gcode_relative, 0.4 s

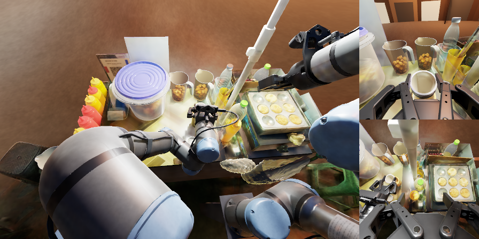R 377 -361 400, 45 -2 -89, 0 -100 2, 88. L 480 -171 171, 90 -14 -41, -16 -99 -1, 56. Camera 73 -6 752, 50 -8 -86, -9 -100 3

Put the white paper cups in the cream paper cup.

T2 G91 G1 X-0.1 Y-0.4 Z-13.5 A0.1 B-0.1 C0.0 S55.6
